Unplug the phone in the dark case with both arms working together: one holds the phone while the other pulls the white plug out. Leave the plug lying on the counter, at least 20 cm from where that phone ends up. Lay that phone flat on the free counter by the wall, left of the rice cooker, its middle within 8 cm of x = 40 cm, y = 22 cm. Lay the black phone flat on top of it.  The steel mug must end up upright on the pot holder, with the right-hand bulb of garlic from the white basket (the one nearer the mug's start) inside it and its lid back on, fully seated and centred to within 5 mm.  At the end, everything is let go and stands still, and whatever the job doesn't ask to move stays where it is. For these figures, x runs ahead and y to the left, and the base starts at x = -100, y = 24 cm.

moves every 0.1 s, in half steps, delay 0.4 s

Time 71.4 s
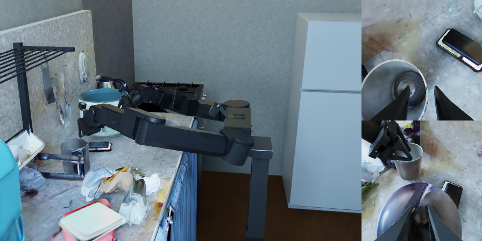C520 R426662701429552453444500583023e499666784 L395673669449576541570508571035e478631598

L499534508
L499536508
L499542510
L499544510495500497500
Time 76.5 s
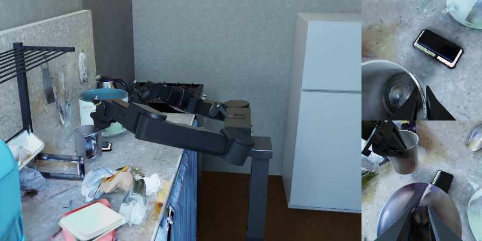C520 R437662716429552453445500584023e512668797 L408672683456577545578509562011e478628601

R536502537 L538498525500512500490
R547500544 L538510527498512500490
R552498565 L552508539498518500490
R533500548 L539504529500512500490
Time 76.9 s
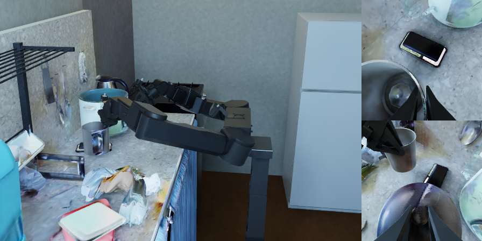C520 R444662725429553453445500583023e521670804 L417670689460577550583507555011e479627600

R534502539 L539502535500512500490
R545504542 L547502542498516500490
R552502565 L558500550500520500490
R535500547 L542498536500514500490e492508511
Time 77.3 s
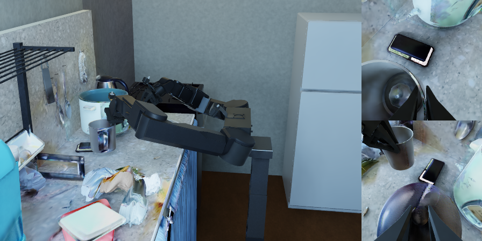C520 R452662734429552453445500583023e532671810 L424670694464577553587507548011e479627600

R534500541 L540498537500514500490e490508514
R543502542 L543504544500516500490
R550504567e591498517 L552518549498518498490
R534500550e562500509 L540516537498512498490
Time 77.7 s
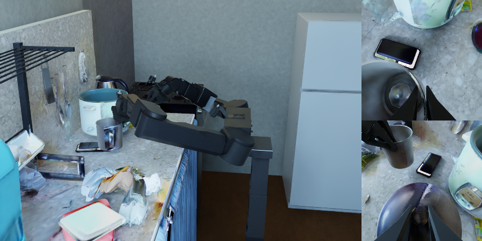C520 R459662743429553453445500583023e544671814 L432670700469577556591507540011e478627602

R530502542 L536514537500512498490
R541500546 L541514543500514498490
R547502572502508500490 L550514553500518498490
R528500556502508500490 L540516539499514496490e484518527
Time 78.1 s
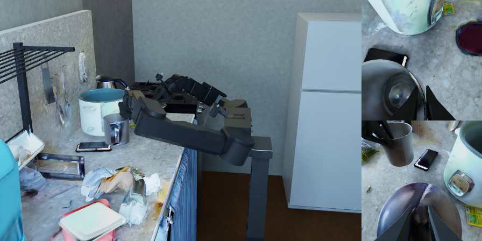C520 R468662754429553453445500583023e560670817 L441668709475577559595508531011e478626606

R528500551 L538514539499514496490e484520527
R536498551 L539516545499514496490
R546502576501508496490 L542514554498516500490
R529498558500510498490 L530512540500512500490
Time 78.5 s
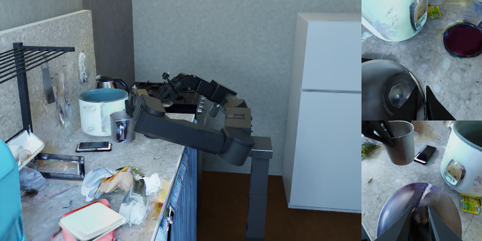C520 R475662760429553453444499583023e572667818 L447668715479577561597508524011e477626611

R526502553500506498490 L526512539500510498490
R538508551 L528514542500512498490
R543510574501508494490 L535514555500514498490e485522547
R529506558501510494490 L524512541500510498490e487522534
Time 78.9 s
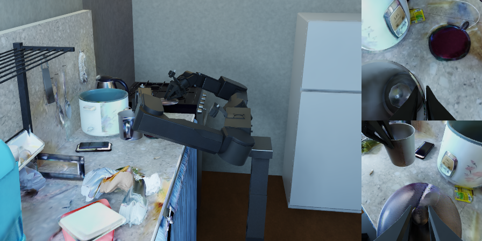C520 R482661769429552452443499582023e586660816 L455669723486577562599507514011e475627617

R526506553499508496490 L520512542502510498490
R538508553 L519510546502510498490
R548508576499508496490 L525512557500512498490
R529502558500508498490 L518512542500508498490
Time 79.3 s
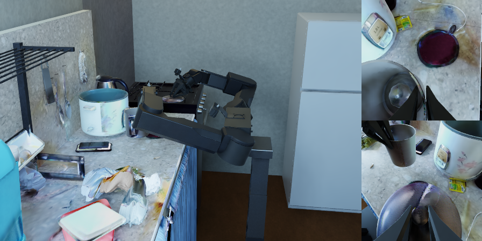C520 R490661778429552452443498582023e597653812 L462670732492577563600507505011e474628624

R523502549498506498490e522472483 L519512544500508500490
R531500544e522474483 L524512551502512500490
R535508559501508494490 L525512559502512498490e492528556
R518502540499508496490 L533516562500514498490e495532561
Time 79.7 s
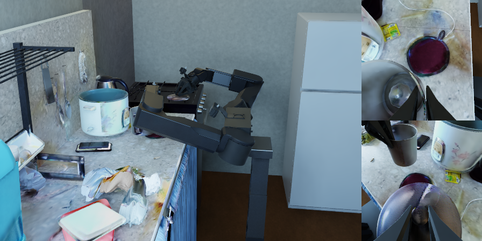C520 R497662787430553452443498582023e604647808 L469671740498578563600506496011e473629632

R507502517 L532514564501514496490
R503504506 L527512559502512498490
R503504506 L522514555500508498490
R503502506 L517518548500508500490
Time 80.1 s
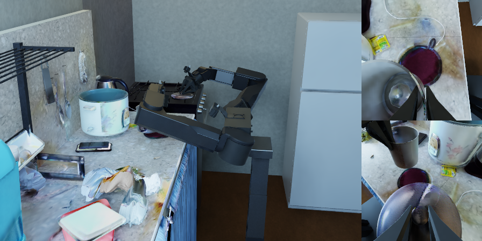C520 R502662795429553453444499583023e608644806 L476672751505577563599506485011e474631642

R503502506 L512518539500506500490
R503502504 L502528524
R503500504 L494532515500500498490
L494538511
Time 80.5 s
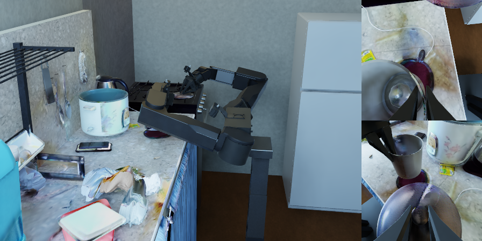C520 R502662795429553453444499583023e608644805 L484673761511577562597506475011e475634652

L493528507
L495526505
L494526503
L494532503
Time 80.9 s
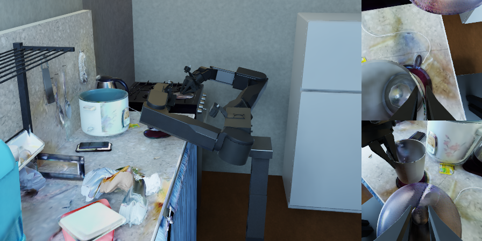C520 R502662796429553453444499583023e608643805 L485675764513577562596506473011e475635656

L496534501
L498532500
L498528500
L502524500e492522501
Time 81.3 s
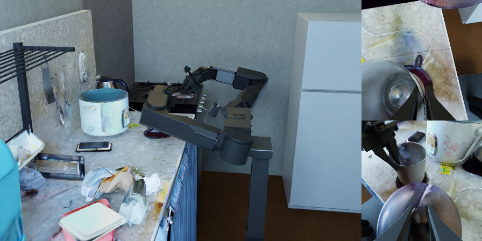C520 R502662796429553453444499583023e608643805 L485678765513577562596506473011e475637657

L502520500
L504514501
L504508501
L504508501
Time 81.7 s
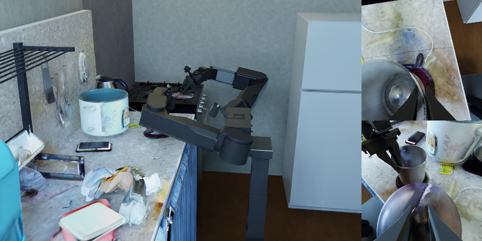C520 R502662796429553453444500583023e608643805 L484681765512577562596506474011e475638657

L504508501
L504506501
hold
hold
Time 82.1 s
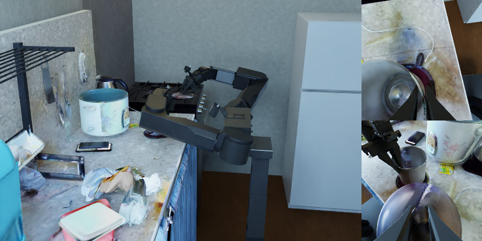C520 R502662796429553453444500583023e608643805 L484682765512577562596506474011e474640657

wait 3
L500504500
L500506500
L500506500500500500522
L500506498500500500522
L500508498500500500519
L498504498
L495504497
